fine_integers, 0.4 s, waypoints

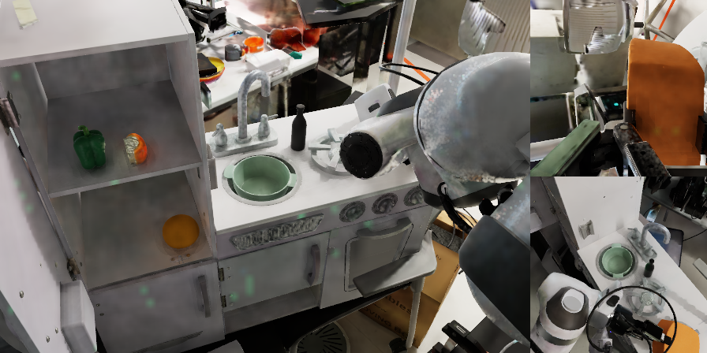R 648 -304 188, 30 -88 -36, -14 33 -93, 42. Camera 213 417 737, 59 -45 -67, -60 -80 0
64828,-30393,18817,-4367,24245,-16663,4232

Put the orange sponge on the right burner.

67110,-31890,17038,-4548,23679,-16632,416
